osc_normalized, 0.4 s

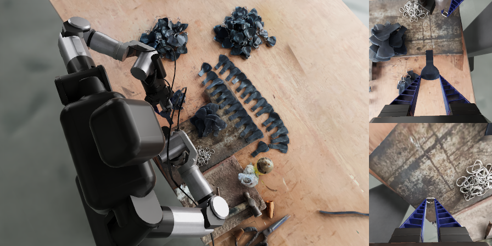R 173 -40 13, 0 0 -100, 88 -47 0, 23. L 213 187 58, 4 -47 -88, -100 -9 0, 50. Camera 123 -257 1444, 10 25 -96, 92 -38 0

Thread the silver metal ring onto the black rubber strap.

[0.008, -0.006, 0.115, 0.178, -0.040, 0.104, 0.70, 0.001, -0.112, 0.020, -0.058, 0.017, -0.025, 0.30]
